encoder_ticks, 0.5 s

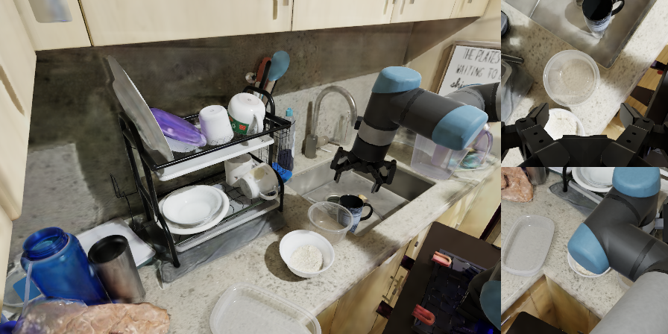R joints -182 -108 131 -122 -94 59, 371 103 228, 15 -8 -99, -87 -48 -9, 85. Camera 104 673 637, 66 -53 -53, -63 -78 -1
-22,820,3535,665,974,2725,85

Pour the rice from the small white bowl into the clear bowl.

163,892,3658,385,934,3086,85
